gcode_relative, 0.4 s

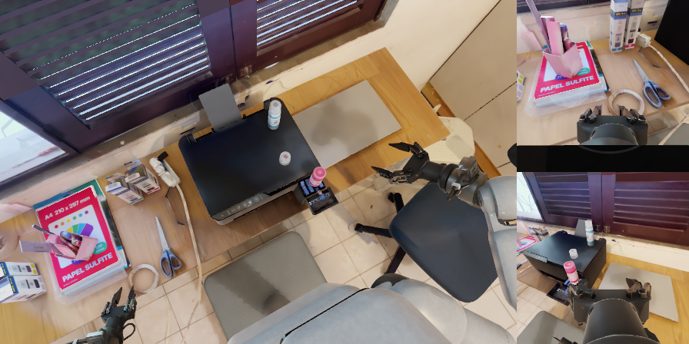R 297 -452 286, 75 31 -59, 38 -92 0, 89. L 333 406 36, 65 -21 -73, -30 -95 0, 38. Camera 180 6 1140, 27 -14 -95, -47 -88 0

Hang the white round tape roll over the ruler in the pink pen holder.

T2 G91 G1 X6.6 Y-3.4 Z-7.0 A-0.1 B0.0 C1.7 S37.8
